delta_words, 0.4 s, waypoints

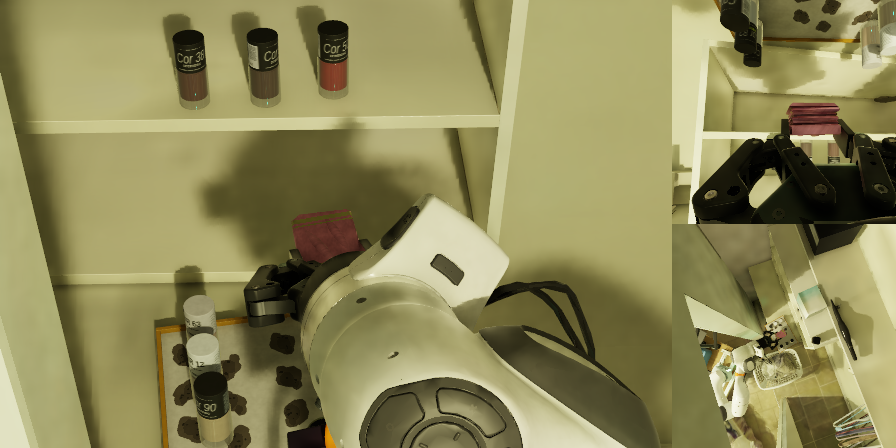R -8 519 593, -16 44 89, -98 2 -18, 48. Camera 1504, -1 63 77, 100 1 0

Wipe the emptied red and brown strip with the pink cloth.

R left 12 down 54 near 27 cw 2 tipleft 1 close 39
